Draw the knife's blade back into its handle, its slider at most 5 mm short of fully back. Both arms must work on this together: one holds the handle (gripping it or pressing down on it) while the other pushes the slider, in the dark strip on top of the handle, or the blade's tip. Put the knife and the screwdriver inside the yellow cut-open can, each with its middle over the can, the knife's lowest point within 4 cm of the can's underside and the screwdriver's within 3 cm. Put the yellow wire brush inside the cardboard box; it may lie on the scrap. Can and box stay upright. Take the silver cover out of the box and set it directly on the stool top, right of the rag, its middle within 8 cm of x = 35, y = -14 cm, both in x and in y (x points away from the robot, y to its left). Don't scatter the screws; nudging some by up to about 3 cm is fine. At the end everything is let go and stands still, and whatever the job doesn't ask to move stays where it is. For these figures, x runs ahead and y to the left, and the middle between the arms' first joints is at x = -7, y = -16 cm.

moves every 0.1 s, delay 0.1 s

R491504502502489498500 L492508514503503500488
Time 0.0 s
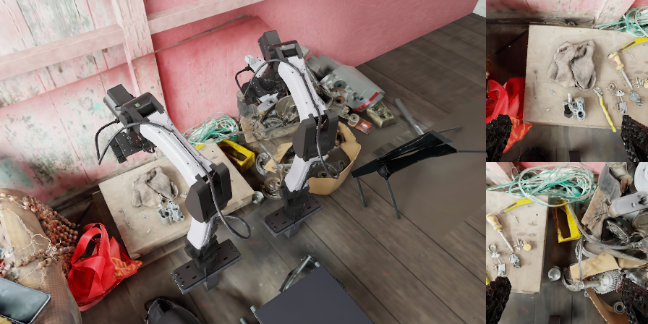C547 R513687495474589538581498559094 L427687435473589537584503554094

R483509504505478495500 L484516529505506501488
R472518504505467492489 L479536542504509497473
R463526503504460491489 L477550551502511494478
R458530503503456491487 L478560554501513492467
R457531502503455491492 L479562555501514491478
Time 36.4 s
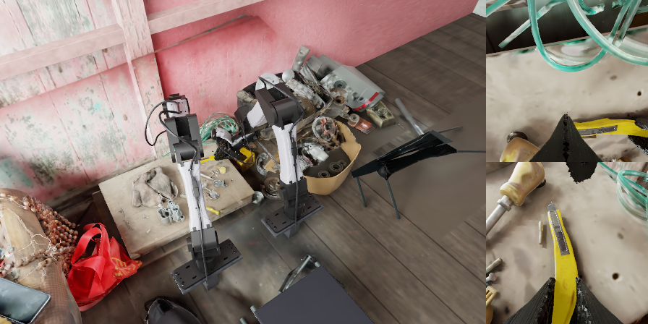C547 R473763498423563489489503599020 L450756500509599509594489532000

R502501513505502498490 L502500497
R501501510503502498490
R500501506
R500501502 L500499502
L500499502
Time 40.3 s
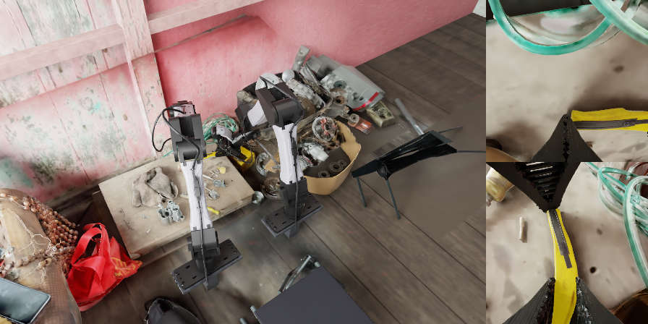C547 R474763503424565495492498600020 L456763497508600504594491533000

L503498502
R500501498 L502499502
R500501498 L502499502
R500501498 L502499502
R500501498 L502499502
R500501498 L502499502
R500501498 L502499502
R500501498 L502499502
R500501498 L502499501
L502499501
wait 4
L496488485495501499500
L491477470490501498500
R504491491495500497490 L485452474493500499500
R508482484490501494490 L478431479496499501500
R512464491491506490490 L462417479501495506514
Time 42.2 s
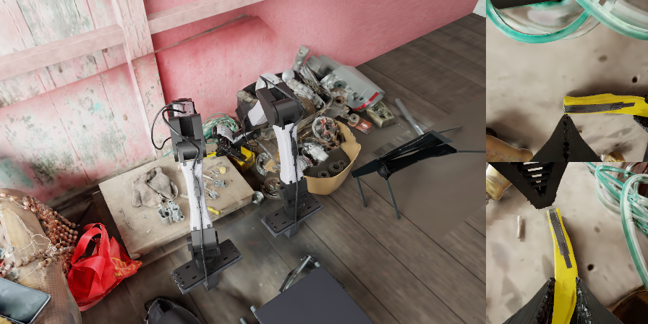C547 R475763503425566495493499600020 L458757498514599504593486533000

R515447499494511487490 L450412474505491511507
R515438509499518483490 L442427444501485513511
R514433514504523482490 L440445421497480513505
R516448509503527478490 L442465401492477513515
R519464502501529475490 L443478397490475514511
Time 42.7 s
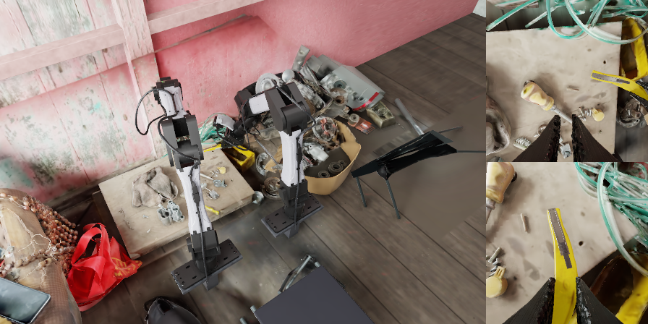C547 R482750504442581504511503599020 L449729490511598517590483540015

R523476499499531473490 L443483399491474515516
R525478500499532473490 L444483402492474515511
R524473503501533473490 L445482403493474516516
R523470505503533473490 L446481404493475516511
R520473505503532474490 L449483403492475515516
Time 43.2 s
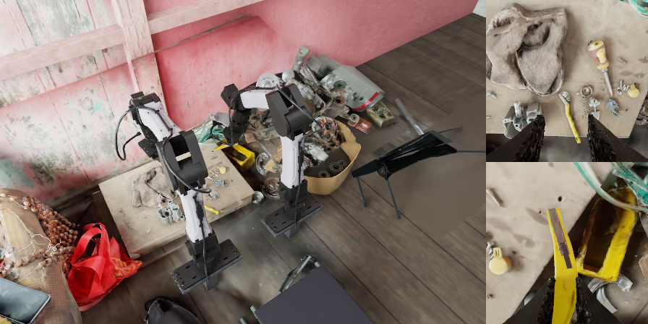C547 R490745502481597514544495590020 L434720458500598518575488565041

R519481504502530474490 L452484402491476514511
R512490512503525479490 L455486400490477513516
R504494520505520485490 L460487398489478512511
R507504522505514490490 L463488397489478510516
R512513521504510494490 L466488397488478509510
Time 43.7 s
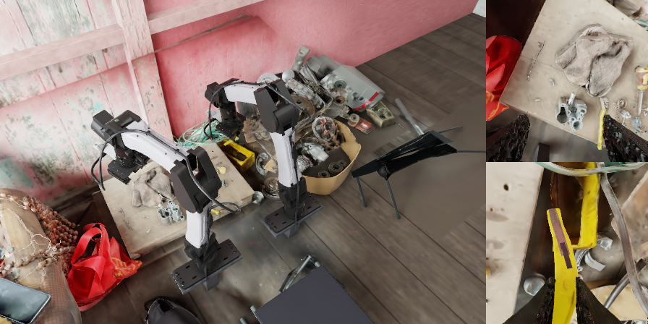C547 R493745506514597518564477574020 L416711430482596521552491585067

R514513515502507497490 L470489400488478507514
R513511513502505499490 L474488405489478506510
R509505511502504501490 L480486416489481506511
R504500508503503501490 L484485426490483506506
R500496507503502502490 L491490440490487503507
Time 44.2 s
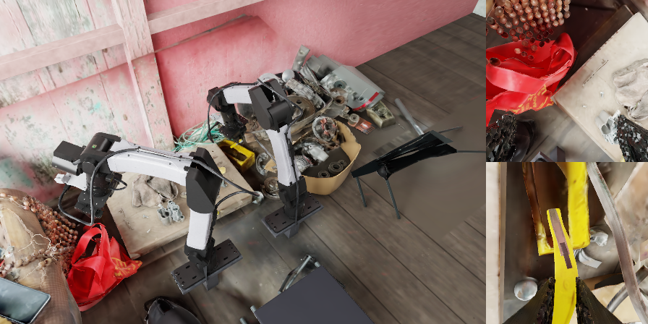C547 R498751509522596515566474570020 L401705400469594512524496597088

R499495506503501502490 L494494448491488501500
R499495506503501502490 L499500461491492499500
R499495506503501502490 L503504469491494497500
R499495505503501502490 L505505475491496497500
R500495505503501502490 L505505475491496497500
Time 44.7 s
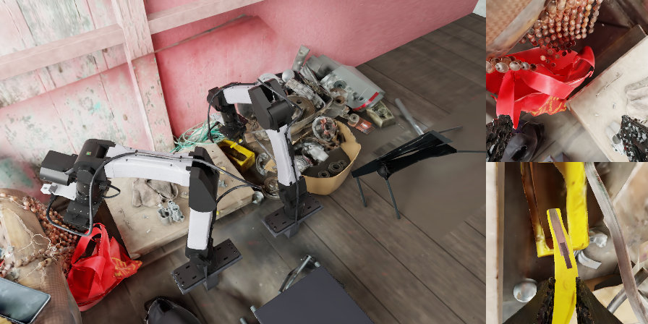C547 R498751510522596516567474570020 L398702392465593509516497599093

R500495503502501502490 L505504475491496497500
R500495502 L505504475491495497500
R500495500 L505504477492495497500
R499495500 L504503483492497498500
R499495500 L503502487493498499500
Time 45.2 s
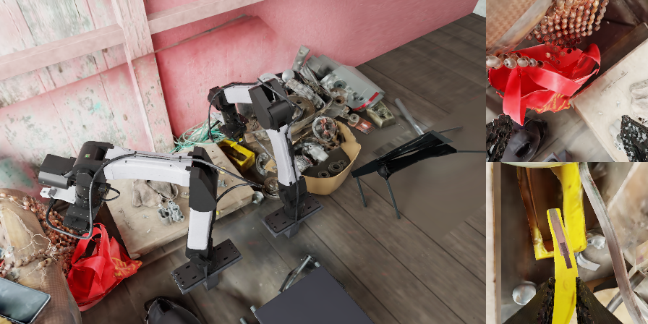C547 R498751511521596517567473569020 L398703388466594506515499599093

R499496500 L502502491495498499500
R499496500 L501501494497499500500
R499496500 L501501497
R500498499
hold
